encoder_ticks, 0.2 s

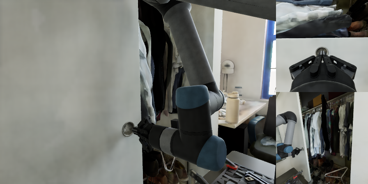R joints -170 -30 140 -103 98 -89, 442 178 192, 99 3 -12, -12 -1 -99, 1. Camera 30 474 405, 80 -59 -12, -60 -80 -3
112,1711,3637,873,3163,1031,1

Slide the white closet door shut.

102,1700,3610,909,3154,1030,0
